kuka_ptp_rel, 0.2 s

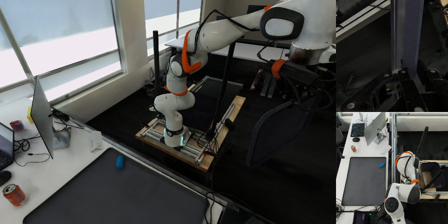R joints 49 11 31 -61 6 73 -73, -95 -555 610, 18 -7 -98, 42 91 1, 20. Camera -782 -523 951, 66 48 -58, 59 -81 0

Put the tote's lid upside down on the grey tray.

PTP_REL {A1 1.99, A2 1.59, A3 -7.95, A4 0.71, A5 -0.62, A6 0.14, A7 1.92}
GRIP(0.0)
